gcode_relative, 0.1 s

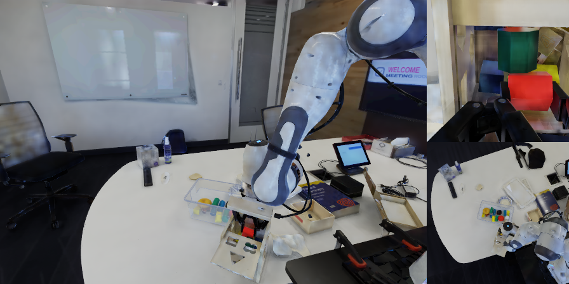R 380 305 103, 0 0 -100, 65 76 0, 42. Camera -152 611 664, 90 -28 -35, -29 -96 2

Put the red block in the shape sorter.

G91 G1 X-0.2 Y-0.1 Z0.4 A0.0 B0.0 C0.0 S2.3
